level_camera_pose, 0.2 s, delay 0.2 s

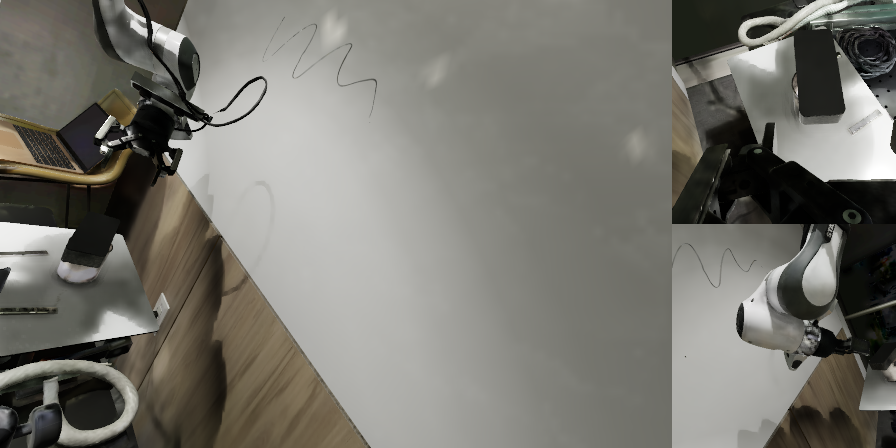R -321 283 556, 34 66 -68, -89 -1 -45, 82. Camera 509, 16 25 96, 84 -54 0
R420571389534566432411499455082

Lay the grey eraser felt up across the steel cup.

R419570388532569435412496453081
